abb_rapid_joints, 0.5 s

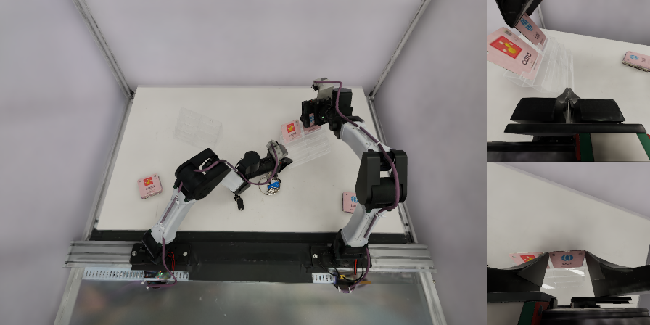R joints 3 104 75 -4 -16 -12, 506 -235 140, 78 32 -53, 40 -92 3, 78. L joints -48 134 64 70 16 1, 354 -153 41, 42 -90 -7, -91 -42 -2, 0. Camera -179 11 941, 50 2 -87, 2 -100 -1
T_ROB_R: MoveAbsJ [3.2,104.2,75.1,-4.3,-16.3,-12.0], vmax, fine, tool0;
T_ROB_R: g_MoveTo 77.8;
T_ROB_L: MoveAbsJ [-47.8,134.2,63.6,70.1,16.3,0.7], vmax, fine, tool0;
T_ROB_L: g_MoveTo 0.0;

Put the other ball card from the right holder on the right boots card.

T_ROB_R: MoveAbsJ [3.4,104.3,96.6,-30.3,-14.3,-10.6], vmax, fine, tool0;
T_ROB_R: g_MoveTo 73.4;
T_ROB_L: MoveAbsJ [-47.7,134.7,63.5,67.3,16.3,0.4], vmax, fine, tool0;
